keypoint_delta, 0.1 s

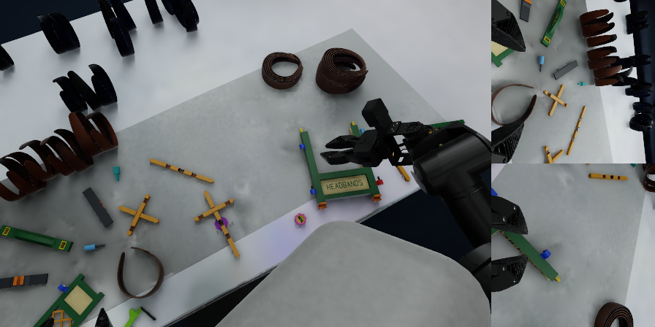R 230 764 352, -58 76 30, 56 10 82, 30. L -328 647 -49, -14 59 80, 98 0 18, 92. Camera 872, 0 93 38, 100 0 0

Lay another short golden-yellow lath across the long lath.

R606529485524514533552512520
